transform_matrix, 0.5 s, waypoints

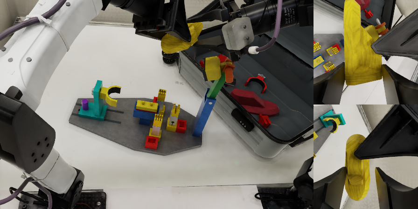R 229 27 370, 5 88 -46, 37 41 83, 47. L 229 67 362, 30 -81 -50, -59 -57 57, 54. Camera -252 190 710, 63 -15 -76, -8 -99 13
right matrix: -0.929 0.365 0.055 0.229 0.215 0.414 0.885 0.027 0.300 0.834 -0.463 0.370; gripper: 0.047
left matrix: 0.746 -0.593 0.302 0.229 -0.128 -0.573 -0.809 0.067 0.653 0.565 -0.504 0.362; gripper: 0.054

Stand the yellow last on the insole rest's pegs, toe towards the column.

right matrix: -0.916 0.397 0.060 0.234 0.241 0.423 0.873 0.028 0.321 0.815 -0.483 0.359; gripper: 0.002
left matrix: 0.750 -0.590 0.299 0.229 -0.130 -0.575 -0.808 0.067 0.648 0.567 -0.508 0.363; gripper: 0.014
